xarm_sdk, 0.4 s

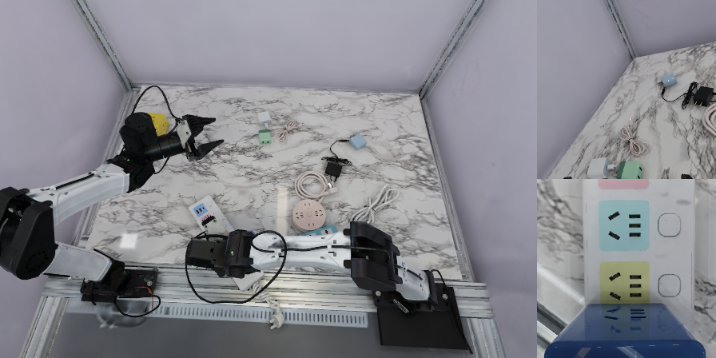R 85 98 71, 32 23 -92, 62 -79 2, 59. L 353 137 249, 47 -88 -12, -84 -40 -38, 58. Camera -114 -29 872, 47 3 -88, 4 -100 -1
right.set_servo_cartesian([85.4, 97.6, 70.5, 178.8, -23.5, 38.7])
right.set_gripper_position(532)
left.set_servo_cartesian([353.1, 137.2, 248.5, -107.7, -66.8, -135.5])
left.set_gripper_position(524)

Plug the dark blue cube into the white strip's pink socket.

right.set_servo_cartesian([83.7, 95.1, 66.7, 178.7, -22.4, 38.7])
right.set_gripper_position(728)
left.set_servo_cartesian([353.0, 137.1, 248.6, -107.7, -66.8, -135.6])
left.set_gripper_position(525)
